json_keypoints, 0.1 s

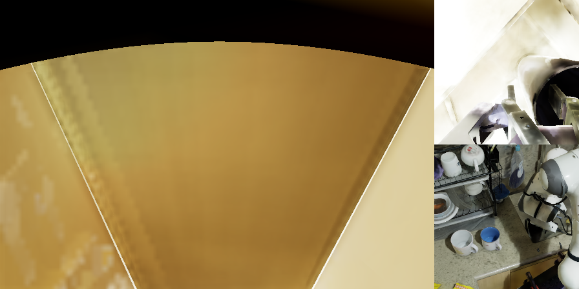R 392 -156 139, 7 5 -100, 87 49 8, 44. Camera 531 805 1510, -12 -76 -64, -99 15 0
{"arm": {"points": [383.9, -162.0, 258.9, 364.1, -172.0, 136.7, 419.6, -140.9, 141.9]}}

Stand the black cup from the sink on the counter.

{"arm": {"points": [383.9, -162.0, 258.9, 365.6, -171.1, 136.9, 418.0, -141.8, 141.7]}}
